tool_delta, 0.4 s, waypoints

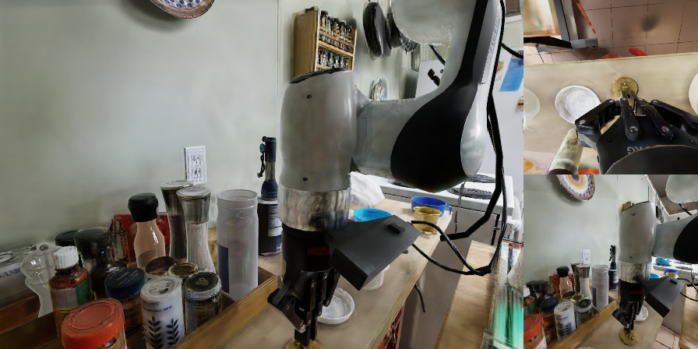R 64 294 312, -1 100 0, -74 -1 -67, 11. Camera 330, 0 21 98, 100 0 0

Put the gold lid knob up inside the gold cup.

R499486460501501500489
